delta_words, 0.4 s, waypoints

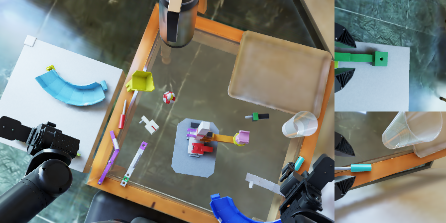R 362 1033 28, 28 87 41, 82 0 -57, 32. L -370 1028 116, -50 85 14, 32 4 95, 34. Camera 1086, 0 98 19, 100 0 0

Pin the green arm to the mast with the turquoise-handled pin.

R right 15 down 34 away 14 tipaway 0 close 2 L right 0 close 1
